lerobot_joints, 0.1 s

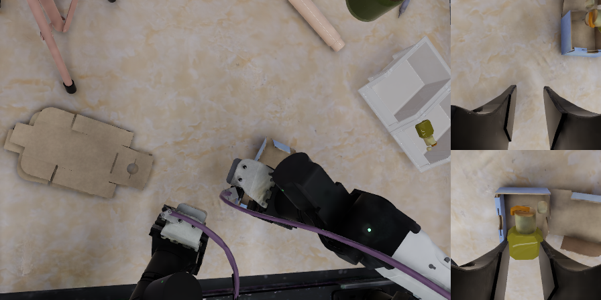R joints 47 101 75 -47 -6 -21, 244 -43 71, 10 28 -95, 93 -37 -1, 34. L joints -48 56 18 3 -11 -29, 204 106 65, 68 -47 -57, -36 -88 30, 34. Camera 302 199 703, 5 -24 -97, -1 -97 24
{"right_j1.pos": 46.5, "right_j2.pos": 101.5, "right_j3.pos": 74.9, "right_j4.pos": -46.9, "right_j5.pos": -5.7, "right_j6.pos": -21.0, "right_grip.pos": 37, "left_j1.pos": -48.4, "left_j2.pos": 55.9, "left_j3.pos": 17.9, "left_j4.pos": 3.1, "left_j5.pos": -11.1, "left_j6.pos": -28.9, "left_grip.pos": 38}

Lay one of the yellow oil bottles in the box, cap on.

{"right_j1.pos": 46.8, "right_j2.pos": 102.1, "right_j3.pos": 73.4, "right_j4.pos": -45.5, "right_j5.pos": -5.1, "right_j6.pos": -20.0, "right_grip.pos": 29, "left_j1.pos": -48.0, "left_j2.pos": 55.9, "left_j3.pos": 18.2, "left_j4.pos": 3.2, "left_j5.pos": -10.6, "left_j6.pos": -28.7, "left_grip.pos": 37}
